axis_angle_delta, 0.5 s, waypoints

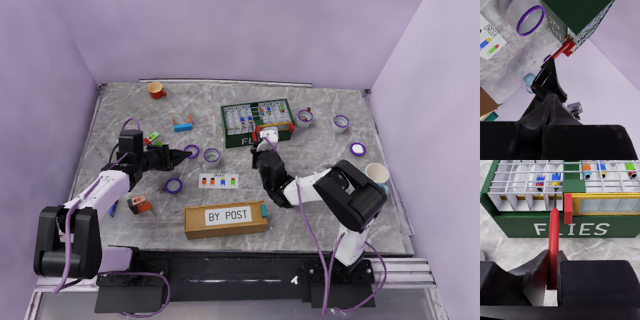R 391 -72 101, 96 16 -22, 16 -99 -1, 12. L 332 159 161, 59 -59 -55, 71 6 70, 0. Camera -164 16 965, 51 -3 -86, -1 -100 2

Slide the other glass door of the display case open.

right position: -0.4 -0.1 0.0; rotation: 0.36 0.66 0.67 0.5; gripper: 0.0
left position: 0.0 0.0 0.0; rotation: 0.47 -0.43 -0.77 0.1
